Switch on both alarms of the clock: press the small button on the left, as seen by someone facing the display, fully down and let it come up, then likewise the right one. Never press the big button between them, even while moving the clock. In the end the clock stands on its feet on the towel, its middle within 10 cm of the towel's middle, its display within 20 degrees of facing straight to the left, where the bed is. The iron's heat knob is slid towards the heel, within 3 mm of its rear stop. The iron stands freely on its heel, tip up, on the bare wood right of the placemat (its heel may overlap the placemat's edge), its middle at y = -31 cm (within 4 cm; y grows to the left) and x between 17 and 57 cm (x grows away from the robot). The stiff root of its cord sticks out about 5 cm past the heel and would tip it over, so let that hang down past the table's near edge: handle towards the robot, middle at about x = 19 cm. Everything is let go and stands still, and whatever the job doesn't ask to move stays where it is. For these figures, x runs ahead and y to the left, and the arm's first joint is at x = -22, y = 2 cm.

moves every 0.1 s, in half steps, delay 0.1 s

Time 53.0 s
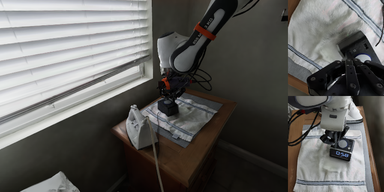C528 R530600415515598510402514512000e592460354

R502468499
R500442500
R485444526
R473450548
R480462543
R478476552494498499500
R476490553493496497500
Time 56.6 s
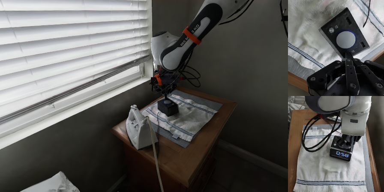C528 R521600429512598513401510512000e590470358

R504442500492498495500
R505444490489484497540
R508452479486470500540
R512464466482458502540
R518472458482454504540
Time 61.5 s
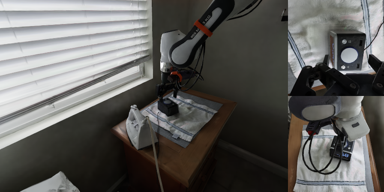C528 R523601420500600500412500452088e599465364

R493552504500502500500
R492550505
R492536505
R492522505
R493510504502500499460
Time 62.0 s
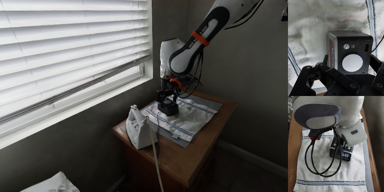C528 R523609420500600499412500453088e597470366

R495502503502500499460
R497500502502500499460
R498502501500500500460
R498502501500500500460
R498502501500500500460
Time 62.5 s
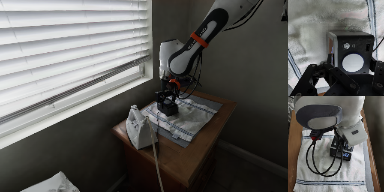C528 R522609420500600500412500453075e597471365

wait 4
R507486493
R516470488
R532454473
R547438459
R563426446
R575416439
R567430449500456500490
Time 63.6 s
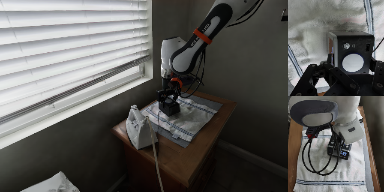C528 R525606417500600500412500453075e598467364

R553444460500414500490
R537460469498380501490
R527472476497366502490
R521476480497358502490
R517478482497356502490
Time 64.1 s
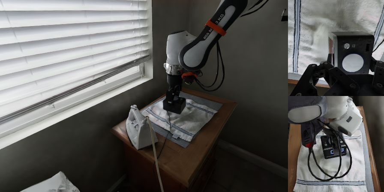C528 R530600414501600501453502412075e605460365

R514480484497354502490
R511484484496354500490
R510486486496352500490
R510488486496352498490
R510486489496352498490
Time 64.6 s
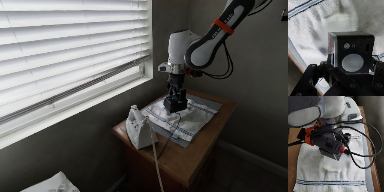C528 R531599413500600502543501410075e611460369

R508486490497354499490
R507484493497354499490
R507484496497354499490
R505484497497352499490
R503484498497352499490
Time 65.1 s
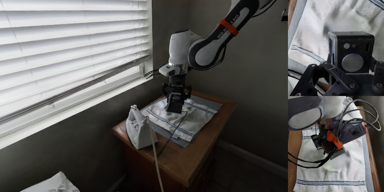C528 R532600412500600501598500481075e617463374

R503484501497352499490
R503484501497352499490
R498504501496388500490
R497520502496424500490
R494530501496452500490
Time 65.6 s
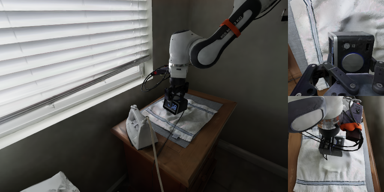C528 R532601412501600501579499561075e622467378

R494530501497468499490
R498522501498480501490
R503512501498486501490
R506506499500490500490
R506502499500492500490
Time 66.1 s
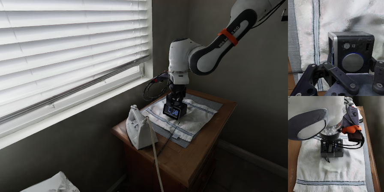C528 R532608411501600499569500572075e621473380

R506500499501494502490e513504506
R505500497501494502490e513504506
R507502496
R507502496
R507502493
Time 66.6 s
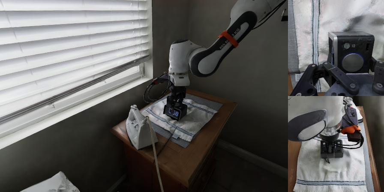C528 R532609411501600501567499574075e621474381

R508502495
R507502493
R507502493
R507502493
R507502493
R508502495
R507502493497498502514
R507502493497498502513
R507502493497498502513
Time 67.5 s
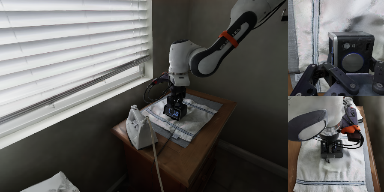C528 R532609411501600501567499574078e622474381

R507500493497500502506
R504494495
R500488496
R499488494
R500492493
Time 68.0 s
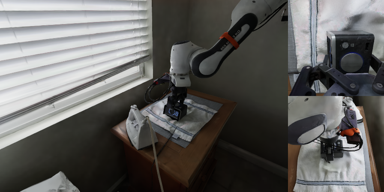C528 R533610411500600500568500573088e623475382

R503496493
R505496497
R506496501
R507466500
R511436498
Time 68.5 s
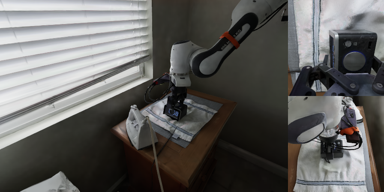C528 R533610410500600499567501574088e624474381

R507390500
R508358502
R512384500
R516426495500500493500
R517470489499548494500
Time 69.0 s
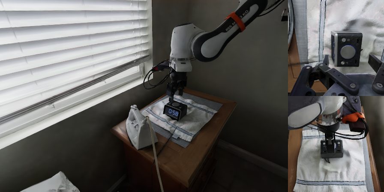C528 R531592412498600501567501575088e628466379

R513494487495596496500
R509502492496632498500
R502498499499650498500
R497494502502658499500
R493488504503660498500
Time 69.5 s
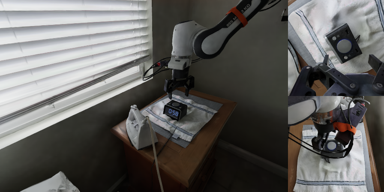C528 R534592410500600498598501520088e626461376

R493486504503662498500
R493484504503662498500
R493484504504662500500e443456443
R493484504504662500500e442458442
R495484503504662500500
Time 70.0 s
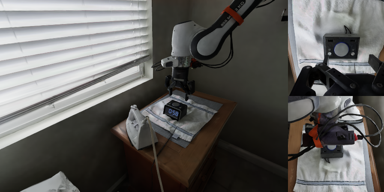C528 R534592410501600498568498426088e619456370

R492482503504660500500
R492484503504660500500
R494486501504660500500
R465480486498624501477
R439476470493588504477
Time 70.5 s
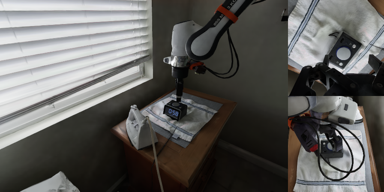C528 R534591410501600498474498403086e611452363

R429474466492556505480
R418474467490544506490
R411474464487538506500
R418478467486534504500
R411480464483534503500
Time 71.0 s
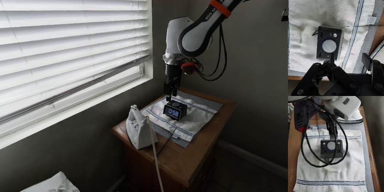C528 R524587404495600493442492419064e607451360

R405484461482534504500
R411490464482530504500
R405492461482532504500
R401492458480534506500
R407494461482532504500
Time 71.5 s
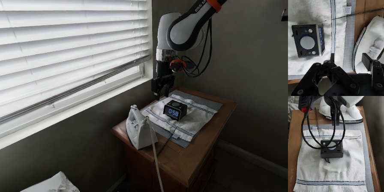C528 R511583397489599487429483432064e604453359

R405492458480532506500
R406492460480532506500
R410492462482530504500
R431496473485522502500
R439498474487520501500
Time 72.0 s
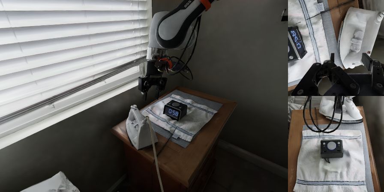C528 R497581391482597481419475447064e600456359

R445498476487518501500
R446498477487518501500
R448498478487516501500
R454500479489514502500
R457500480489512502500
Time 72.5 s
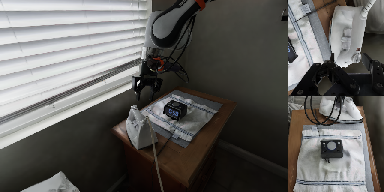C528 R491580388479595479415471455064e598458358

R459500481489510502500
R458500482489510502500
R458500482491510501500
R463502483491510501500e475518490
R469502484493508500500
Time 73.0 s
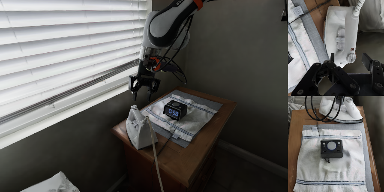C528 R487579386476595477414469460064e597459358

R475504490494506499500
R478504495494504499500
R481504496
R481504496
R482504495
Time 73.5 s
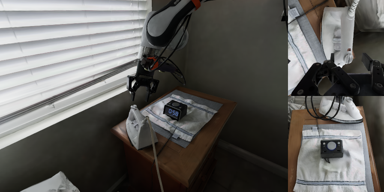C528 R486579385476594476413468462064e596460357

R488504496
R493504497
hold
hold
R504498502
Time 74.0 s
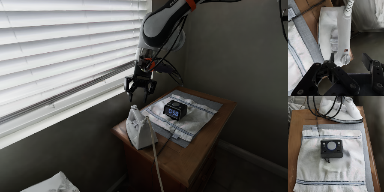C528 R484579385476594475413468463064e594462357

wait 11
R502498496
R502498496
R502498496
R490524485
R479548473
R475552475
R462572474
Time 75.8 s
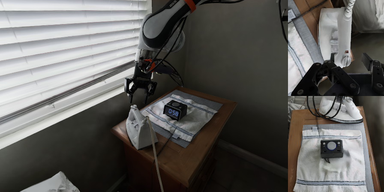C528 R484581383477594474412468464064e593463357

R453580482505502504500
R451576493506502506500
R452574499508502505500
R455568504507502503500
R461552510507502503500
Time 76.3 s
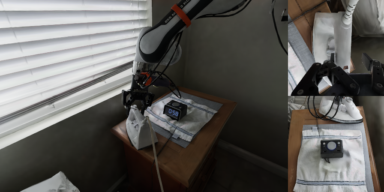C528 R480591376477593472412468464064e589469357

R464548511509502504500
R467546511509502504500
R469542510509502504500
R476542510509500504500
R481538512509500504500
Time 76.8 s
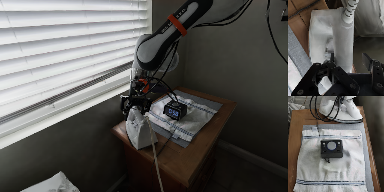C528 R478597375477593472412468465064e587474357

R487538513509500504500
R491536515509500504500
R493536516509500504500
R495536515509500504500
R494530513508498502500
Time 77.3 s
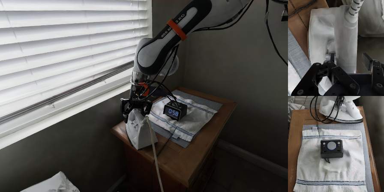C528 R478600375476593472412467466064e586475357

R496530512508498502500
R496530512508498502500
R496530512508498502500
R496530512508498502500
R496530512508498502500
R495530510508498502500
R495530510507500503500
R495530510507500503500
R501528497507500503500
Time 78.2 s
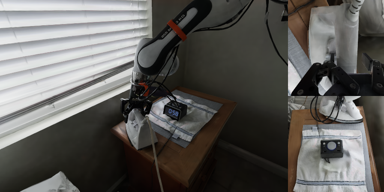C528 R478600375476593473412467465064e586475357

R508528486506498501500
R514526473506498501500
R521526461
R526524451
R529524444
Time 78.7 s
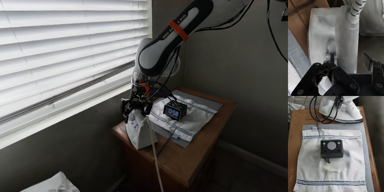C528 R479600374475593474413467465064e586474356

R530524443
R532522442
R526522455
R523522465
R521500480
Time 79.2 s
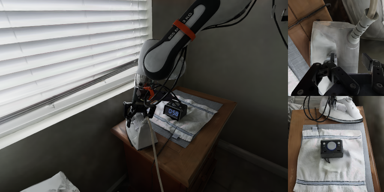C528 R482600368475593475413467464064e587470355

R520478494503500498500
R519474507513502487500
R516472521522504479500
R514476529534502467500
R507478531539502461500
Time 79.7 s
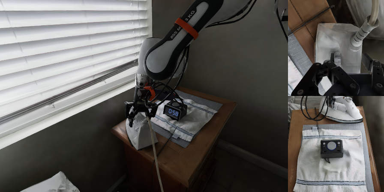C528 R485599369480596479411474463064e586468352

R493482542539502464500
R484488553535502469500
R476498567524502478500
R471508575515500486500
R467518572509500492500
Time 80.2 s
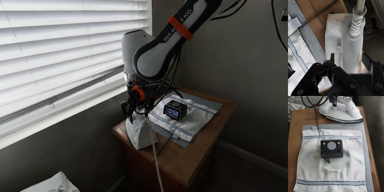C528 R485596375499600498407499462064e580467342

R470524561507500496500
R470526547
R474524538
R475520532
R479518530502494499500
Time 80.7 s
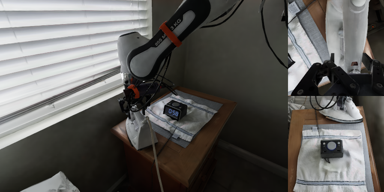C528 R482598384501600500407501464064e577475343

R481516526502494499500
R483516525502494499500
R484516524502494499500
R485514521502494499500
R486512516501494497500
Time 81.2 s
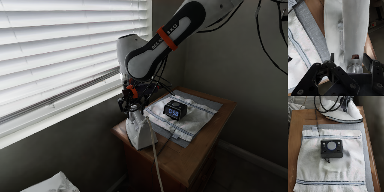C528 R480600388501600500407501465064e577479345

R490508511501494497500
R491506508502494499500
R492506505502494499500
R493506504502494499500
R493506504
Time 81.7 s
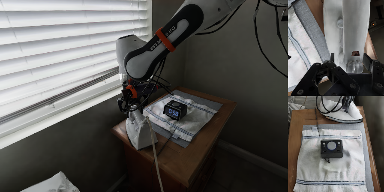C528 R479600389501600501407501464064e576481345

R494504501
R496502500
hold
hold
hold
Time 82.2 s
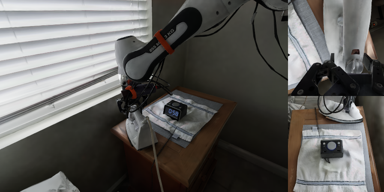C528 R479601390501600501408502462064e576483345

hold
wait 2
R502500499500500500460
R502500499500500500460
R502500499500500500460
R502500499500500500460
